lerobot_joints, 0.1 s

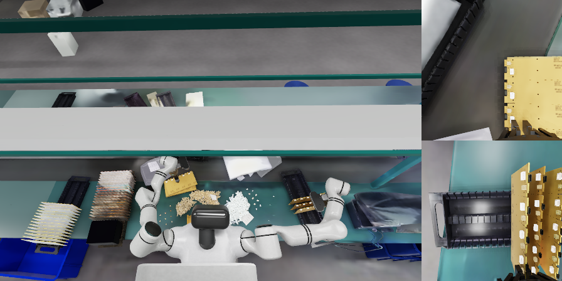R joints 10 51 -95 -54 -106 -80 49, 234 -656 142, 5 -23 -97, 98 21 0, 7. L joints -53 -102 91 54 144 90 -132, 433 231 41, 11 1 -99, -92 -38 -11, 13. Camera -126 -41 1346, 55 3 -83, 2 -100 -3
{"right_j1.pos": 10.1, "right_j2.pos": 50.5, "right_j3.pos": -94.8, "right_j4.pos": -53.9, "right_j5.pos": -105.9, "right_j6.pos": -80.1, "right_j7.pos": 49.2, "right_grip.pos": 10, "left_j1.pos": -53.5, "left_j2.pos": -102.5, "left_j3.pos": 91.5, "left_j4.pos": 53.9, "left_j5.pos": 144.4, "left_j6.pos": 90.3, "left_j7.pos": -132.3, "left_grip.pos": 20}

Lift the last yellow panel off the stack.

{"right_j1.pos": 10.2, "right_j2.pos": 50.8, "right_j3.pos": -95.0, "right_j4.pos": -53.6, "right_j5.pos": -106.2, "right_j6.pos": -79.9, "right_j7.pos": 49.3, "right_grip.pos": 0, "left_j1.pos": -60.6, "left_j2.pos": -101.0, "left_j3.pos": 88.8, "left_j4.pos": 35.7, "left_j5.pos": 140.4, "left_j6.pos": 84.8, "left_j7.pos": -124.0, "left_grip.pos": 19}
